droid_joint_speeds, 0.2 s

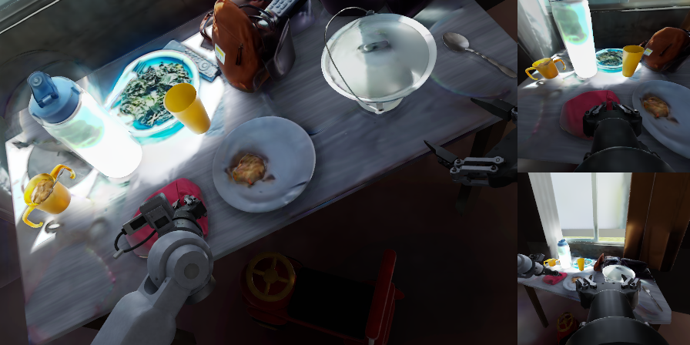R joints -98 61 72 134 40 -35 -29, 415 -330 249, 93 26 -27, 28 -96 1, 90. L joints 18 -57 33 -95 -89 22 -66, 629 124 31, 74 5 -68, 6 -100 0, 16. Camera 141 -97 844, 50 6 -87, -37 -89 -27

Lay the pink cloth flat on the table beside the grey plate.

[0.00, 0.00, 0.00, 0.00, 0.00, 0.00, 0.00, 0.00, 0.00, 0.01, 0.01, 0.00, 0.00, -0.01, 0.00, 1.00]
